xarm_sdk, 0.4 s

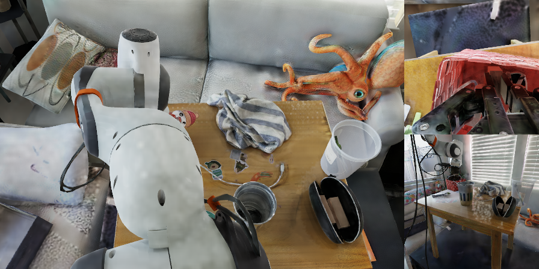R 554 310 31, -16 12 -98, 98 14 -14, 14. Camera 143 24 800, 53 13 -84, 25 -97 1
arm.set_servo_cartesian([554.2, 309.8, 31.3, -171.9, -8.1, 97.0])
arm.set_gripper_position(139)

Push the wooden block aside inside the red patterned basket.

arm.set_servo_cartesian([551.4, 322.7, 32.8, -172.0, -8.0, 96.8])
arm.set_gripper_position(28)
